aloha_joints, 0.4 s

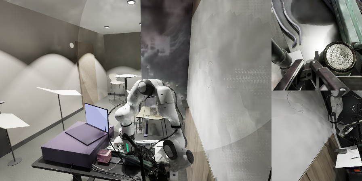R joints -17 31 -17 -132 0 118 -11, 234 -202 35, -63 30 -72, 42 91 1, 62. Camera 298 -993 798, -22 95 -22, 98 22 0
[-0.303, 0.535, -0.302, -2.304, -0.001, 2.060, -0.195, 0.70]

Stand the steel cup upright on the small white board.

[-0.267, 0.182, -0.332, -2.378, -0.029, 2.002, -0.027, 0.25]
